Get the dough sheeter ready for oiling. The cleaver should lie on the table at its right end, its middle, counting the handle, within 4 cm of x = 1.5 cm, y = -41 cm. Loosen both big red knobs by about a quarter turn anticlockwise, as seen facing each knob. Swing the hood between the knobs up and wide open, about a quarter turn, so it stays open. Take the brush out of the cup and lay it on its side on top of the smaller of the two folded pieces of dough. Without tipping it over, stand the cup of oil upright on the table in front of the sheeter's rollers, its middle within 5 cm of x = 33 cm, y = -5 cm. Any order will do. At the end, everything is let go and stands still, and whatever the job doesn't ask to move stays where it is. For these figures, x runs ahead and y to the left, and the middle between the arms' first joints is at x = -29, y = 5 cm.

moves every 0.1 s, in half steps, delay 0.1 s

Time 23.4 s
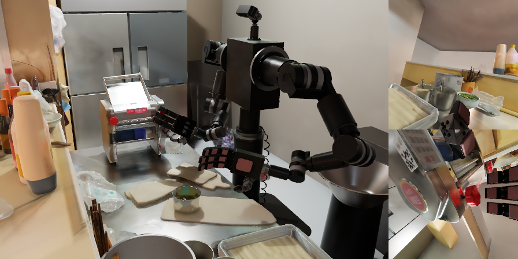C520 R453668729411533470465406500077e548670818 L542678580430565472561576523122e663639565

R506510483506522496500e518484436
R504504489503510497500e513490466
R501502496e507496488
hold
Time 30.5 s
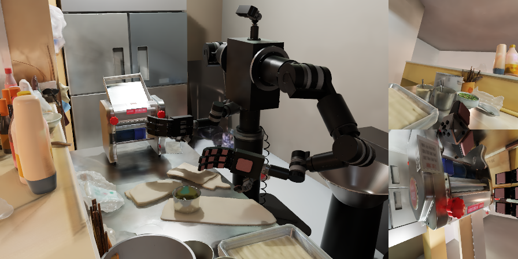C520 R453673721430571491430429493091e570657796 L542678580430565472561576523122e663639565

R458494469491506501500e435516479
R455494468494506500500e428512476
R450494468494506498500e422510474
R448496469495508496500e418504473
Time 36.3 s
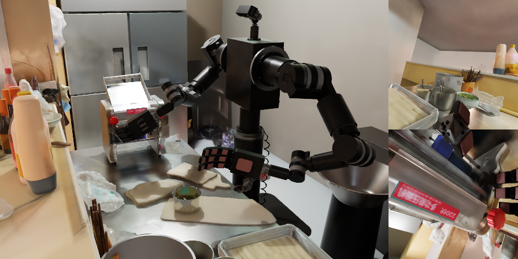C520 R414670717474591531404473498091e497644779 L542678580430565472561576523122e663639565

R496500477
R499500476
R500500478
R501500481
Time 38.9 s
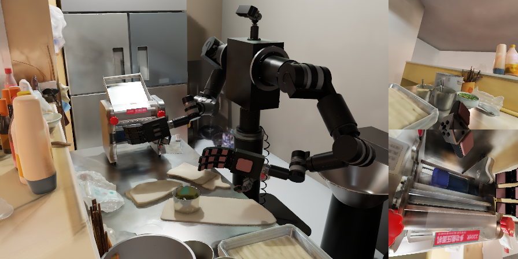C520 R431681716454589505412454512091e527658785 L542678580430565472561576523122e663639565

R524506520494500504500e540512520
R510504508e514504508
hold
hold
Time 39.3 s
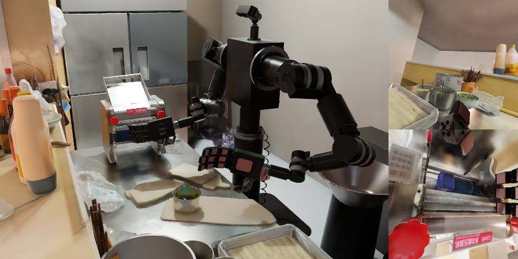C520 R436682719452588501413452514091e535661789 L542678580430565472561576523122e663639565

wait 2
R496500511
R491500522
R490502526
R490500522e477510526
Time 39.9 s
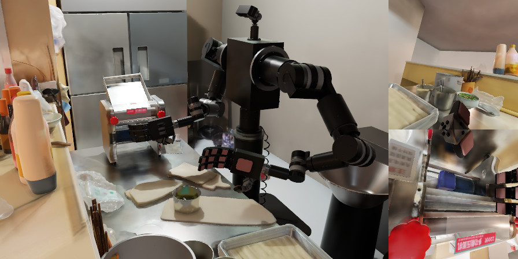C520 R434682723452588502413452514091e535662792 L542678580430565472561576523122e663639565

R491496518e474508524
R492490516
R496490509
R499492502
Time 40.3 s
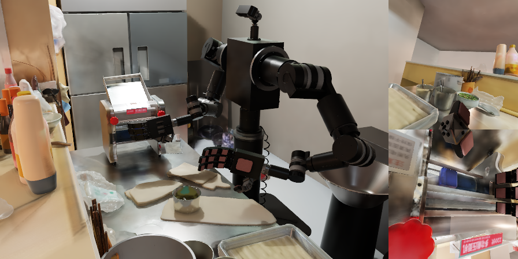C520 R433681726452588502413452514091e532664795 L542678580430565472561576523122e663639565

R500492500
R500490500e479500505
R500490500e476500506
R496488499
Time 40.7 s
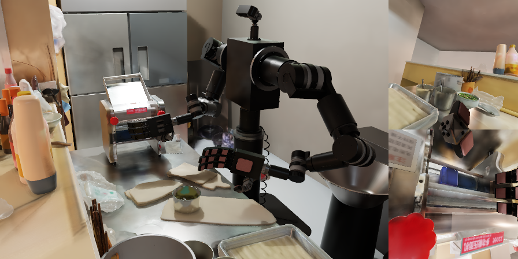C520 R433679726452588501413453514091e530664796 L542678580430565472561576523122e663639565

R498488499
R500488500
R501486496
R502484494e482496497
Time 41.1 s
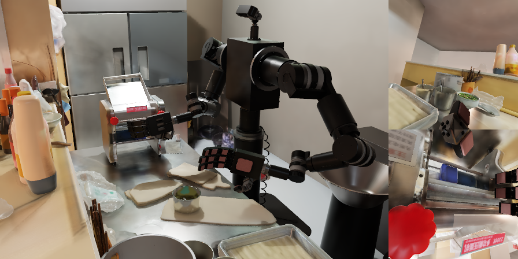C520 R433677726452588502413452514091e529664796 L542678580430565472561576523122e663639565

R503478493e478496496
R502474490
R504474491
R503474493
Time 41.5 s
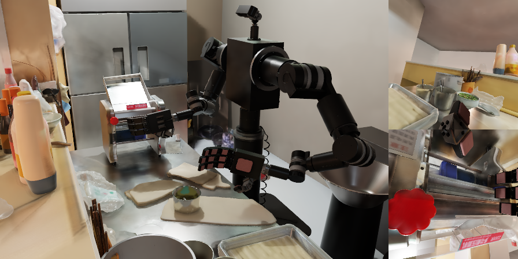C520 R434672724452588502413452514091e526663795 L542678580430565472561576523122e663639565

R501484496
R501482496e479496498
R501474496e474494496
R500470496
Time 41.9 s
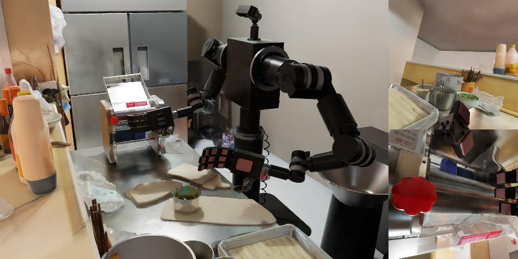C520 R434668723452588502413452514091e524662793 L542678580430565472561576523122e663639565

R500480496
R499480497
R500474500
R501470498e476494495
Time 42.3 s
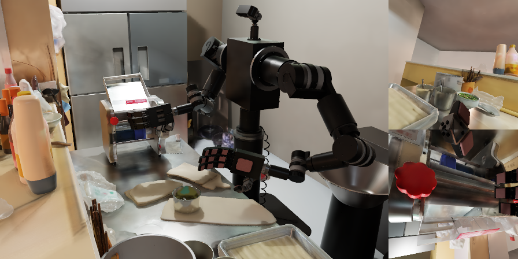C520 R434663723452588502413452514091e522661792 L542678580430565472561576523122e663639565

R501472498e472492496
R499470497
R500472500
R499472502
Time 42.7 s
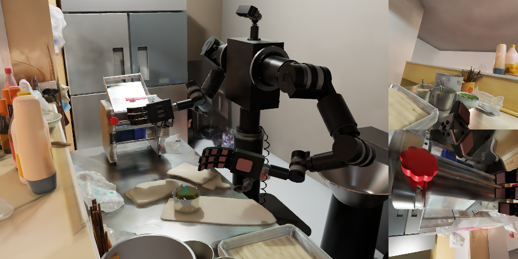C520 R434657723452588502413452514091e518660791 L542678580430565472561576523122e663639565

R497472503
R497470503e474492496
R499472502e469490497
R497482501
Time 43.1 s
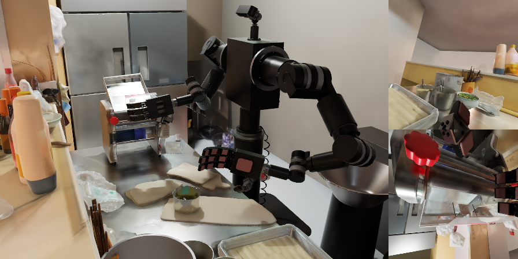C520 R434650724452588502413452514091e515659790 L542678580430565472561576523122e663639565

R497482503
R497476507
R496474509
R496474509e472492500
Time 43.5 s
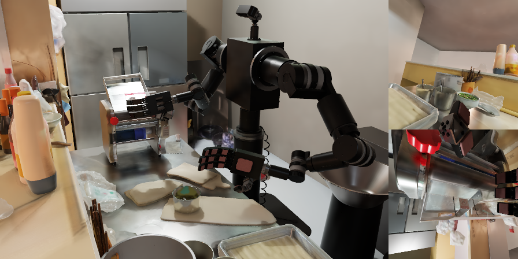C520 R434647725452588502413452514091e513658789 L542678580430565472561576523122e663639565

R495474509e470490501
R494482504
R497486507
R495480513
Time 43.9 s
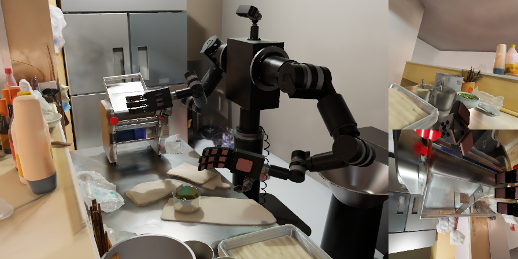C520 R433642727452588502413452514091e508656790 L542678580430565472561576523122e663639565

R492476514
R495482509e475492503
R496484509e473492504
R493480512
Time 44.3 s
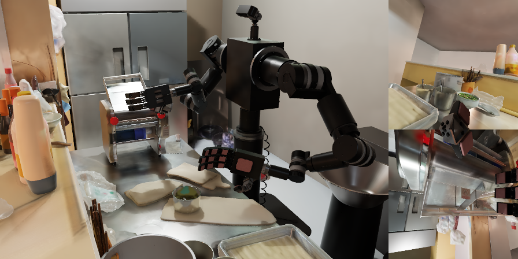C520 R432638729452588502413452514091e506655790 L542678580430565472561576523122e663639565

R495484509
R497488507
R498492506
R499494504
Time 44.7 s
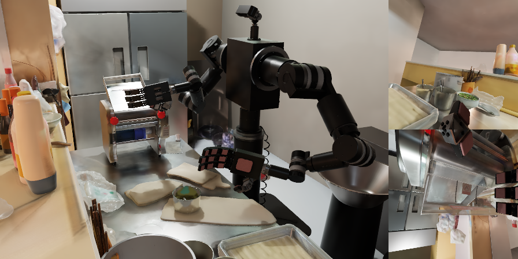C520 R431635731452588502413452514091e503654791 L542678580430565472561576523122e663639565

hold
Re489496502
Re489496502
hold
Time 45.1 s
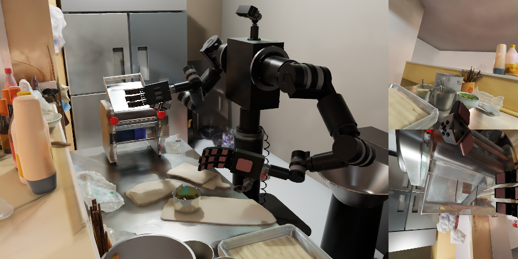C520 R431635731452588502413452514091e504654789 L542678580430565472561576523122e663639565

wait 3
R532514472e521500478
R595534425e568500445
R611530418e579496438
R557510458e540496468
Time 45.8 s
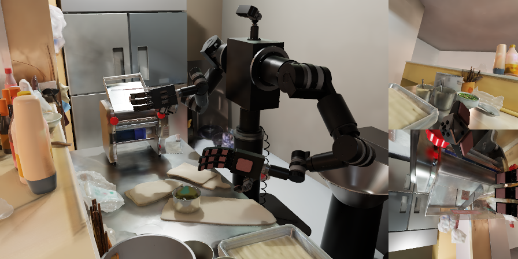C520 R446639720452588502413452514091e510654785 L542678580430565472561576523122e663639565

R512502490
hold
hold
hold
L497500501500500500460
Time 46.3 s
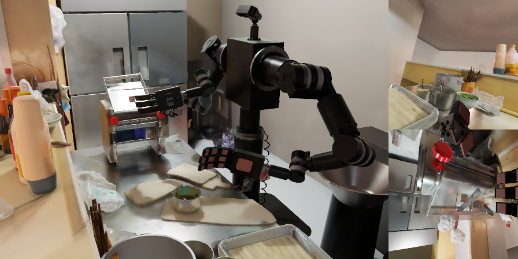C520 R447640719452588502413452514091e514654782 L542678580430565472561576523122e663639565

L497500501500500500460
L496498500500500500460
L497498501500500500460e516506521
Le516506521
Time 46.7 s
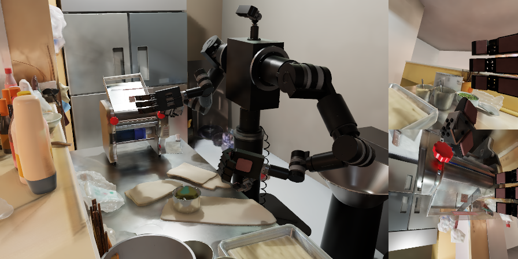C520 R447640719452588502413452514091e514654782 L541678580429565472561576523038e663639565

hold
L498500499500500500495
hold
hold
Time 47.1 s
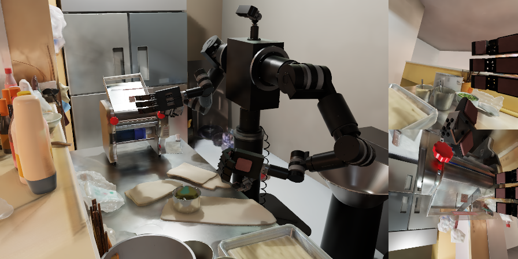C520 R447640719452588502413452514091e514654782 L541678580429565472561576523038e665640567

hold
hold
hold
hold
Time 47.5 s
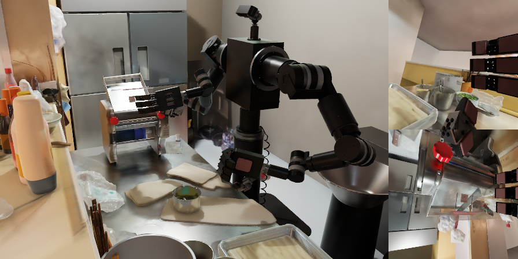C520 R447640719452588502413452514091e514654782 L541678580430565472561576523038e665640568

L494500504e499504504
L479498511502502501500e492512510
L459494518504504501500e485524518
L439488526505506504500e477534526
L422484530507506505500e467544535
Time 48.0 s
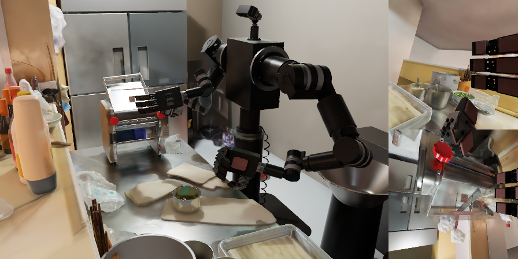C520 R447640719452588502413452514091e514654782 L533677584428565476561576523038e661645571

L409480531509506504500e460550542
L399476530510506502500e455554551
L395474522511504500500e447554559
L396474514511502498500e441554565
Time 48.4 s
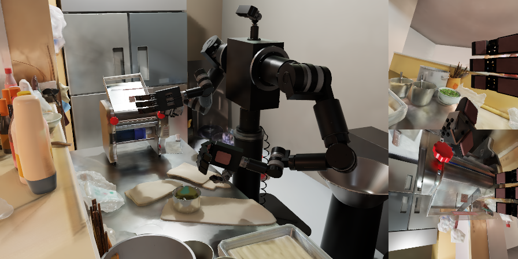C520 R447640719452588502413452514091e514654782 L514674590427566484562574526038e653654580

L398476504515498495500e434552571
L402482492518494492500e427546577
L412490483521494489500e426540581
L426500476525492484500e425532583
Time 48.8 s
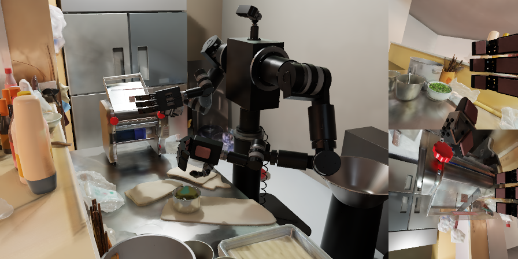C520 R447640719452588502413452514091e514654782 L491670590432573493566565538038e637665598

L439512470527488480500e425524585
L453524471531488480500e425516585
L468538477536488478500e427508583
L483550487542488475500e430502580
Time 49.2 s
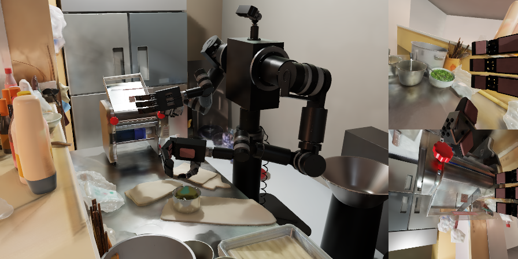C520 R447640719452588502413452514091e514654782 L480677584446584507571541556038e622669615

L495556496540490475500e435496574
L505560510541490477500e442490568
L511558521541490477500e448488562
L514556529538494478500e453486555
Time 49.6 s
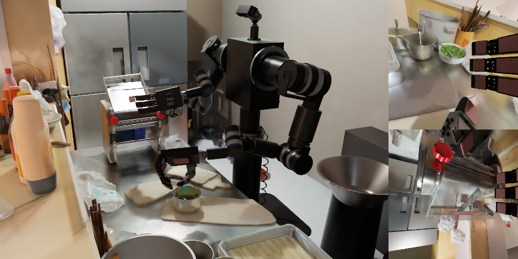C520 R447640719452588502413452514091e514654782 L481688586459587528572512569038e610668629

L516548532532496482500e463486546
L518538532527496487500e473488537
L514526525519496490500e481490527
L507514516511498494500e488494515
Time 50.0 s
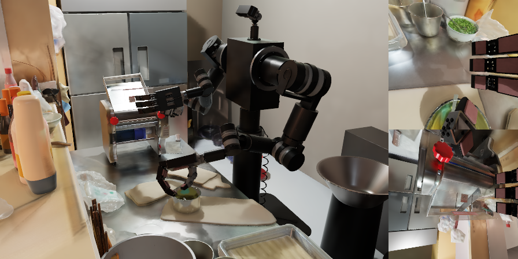C520 R447640719452588502413452514091e514654782 L485698592469583546569487571038e603665638

L502504505e494498504
hold
hold
hold
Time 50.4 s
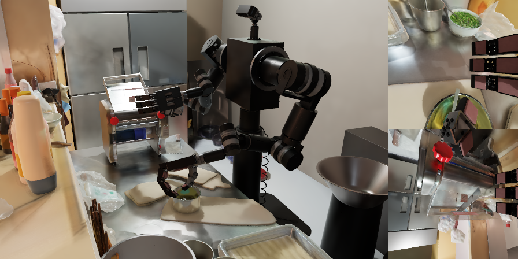C520 R447640719452588502413452514091e514654782 L485699593470582548569483571038e602665639

hold
L503518499e508502495
L512554496e527508487
L516562498e532508484
L511532500e516504491
L504506501
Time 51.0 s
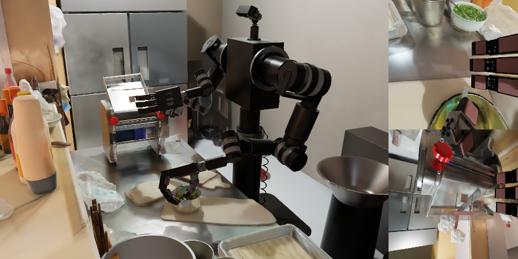C520 R447640719452588502413452514091e514654782 L487708592470582548569483571038e606666637

hold
hold
hold
L499502502500500500469
L499502502500500500469
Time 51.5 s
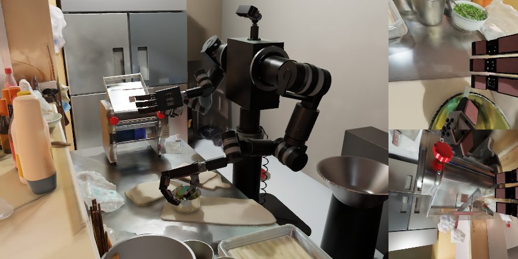C520 R447640719452588502413452514091e514654782 L487708593470582548569483571021e606666637

hold
hold
hold
hold
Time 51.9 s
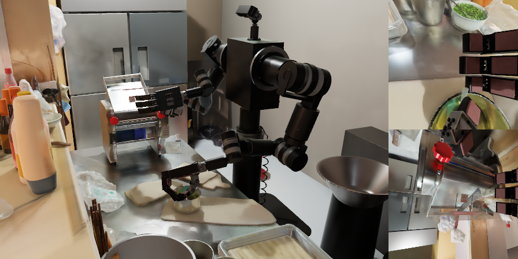C520 R447640719452588502413452514091e514654782 L487708593470582548569483571004e606666637

L500494500
L500488500
L501492498
hold
hold
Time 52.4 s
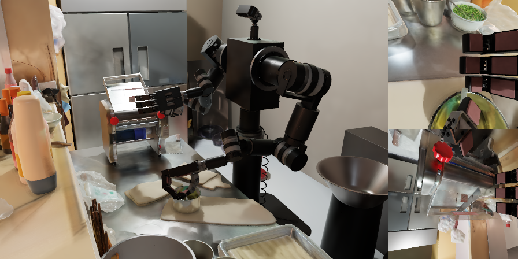C520 R447640719452588502413452514091e514654782 L487707593470582549569483571004e606666638

hold
L496480499e493500495
L489430502500504500500e481500488
L487382501497506501500e466498478
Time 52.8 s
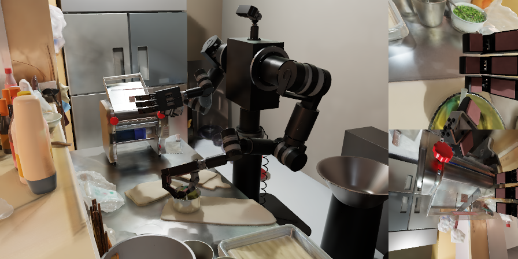C520 R447640719452588502413452514091e514654782 L487700593471582550570482570004e604666636

L495362496e461498474
L506376496497498501500e464496477
L508418495498496499500e474498484
L503466497e490498494
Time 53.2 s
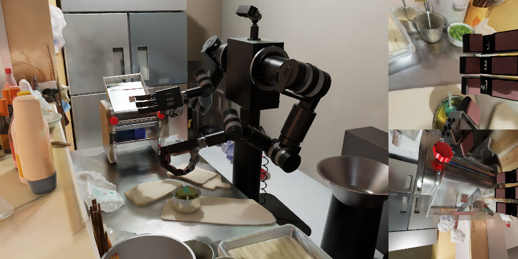C520 R447640719452588502413452514091e514654782 L488676593471582549569482570004e598665632

L500492500
hold
hold
hold
L500502500500500500536
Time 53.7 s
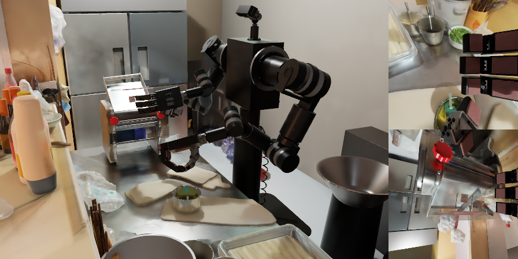C520 R447640719452588502413452514091e514654782 L488675593471582549569483571004e597665632

L500504500500500500536
L500506500500500500512
hold
hold
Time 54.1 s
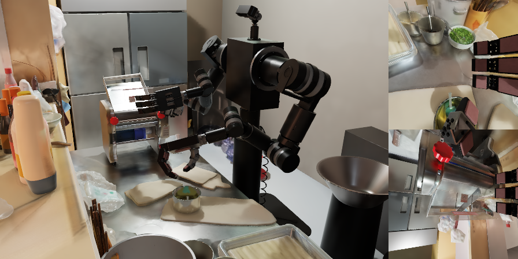C520 R447640719452588502413452514091e514654782 L488676593471582548569483571041e597665632

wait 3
L503530499508496495500e501500503
L511594498527490485500e498498506
L523636502541484477500e495496507
L523610507534486479500e496496505
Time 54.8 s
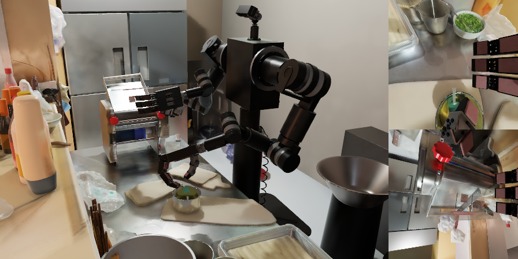C520 R447640719452588502413452514091e514654782 L490694593475575561561463570041e597665633

L512546502514494491500e497498501
L501506498
hold
hold
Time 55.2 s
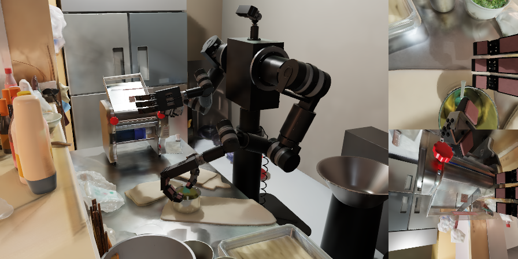C520 R447640719452588502413452514091e514654782 L491699594476572565558457569041e597665633

hold
L500518496e507502498
L501550487e519506490
L505558487e520506488
L507530494e512504496
L503506499
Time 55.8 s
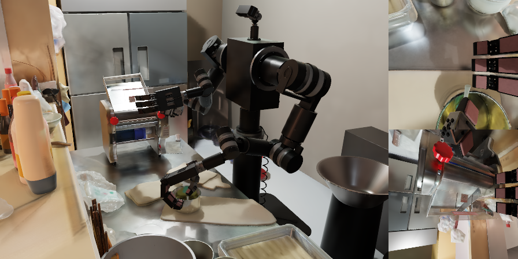C520 R447640719452588502413452514091e514654782 L491707592476572565558457569041e599666631

hold
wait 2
L501502498500500500488
L503502497500500500488
L503502497
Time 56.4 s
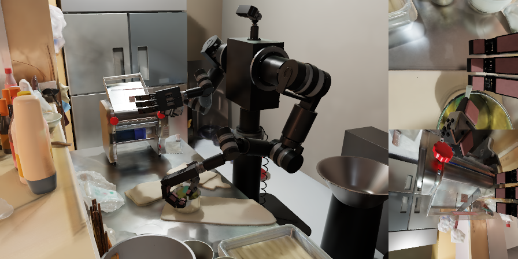C520 R447640719452588502413452514091e514654782 L492708591476572565558457569029e599666631

hold
hold
hold
hold
L500500500500500500479
